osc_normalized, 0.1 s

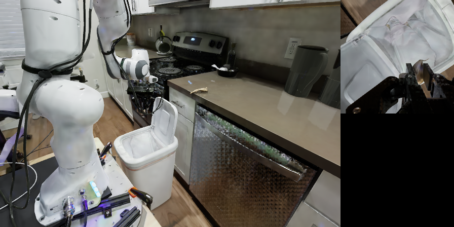R 403 281 -98, 0 1 -100, -75 66 1, 19. Camera -27 -494 367, 55 68 -48, 78 -63 0

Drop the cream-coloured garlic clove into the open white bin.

[-0.021, 0.027, -0.085, -0.005, -0.003, -0.006, 1.00]
